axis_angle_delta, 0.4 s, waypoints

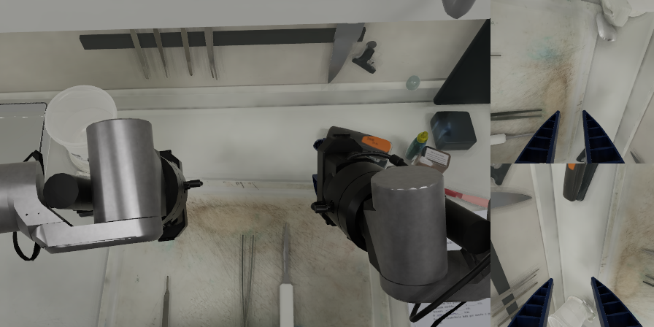R 425 -109 207, 63 13 -77, -78 2 -63, 43. L 392 112 170, 31 -3 -95, 94 12 31, 26. Camera 124 9 881, 41 -1 -91, -4 -100 0

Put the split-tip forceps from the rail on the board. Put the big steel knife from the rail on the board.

right position: 7.4 -2.9 5.1; rotation: 0.66 -0.14 -0.73 37.8; gripper: 4.4
left position: 8.0 -2.6 2.8; rotation: -0.34 -0.27 0.90 39.9; gripper: 2.7
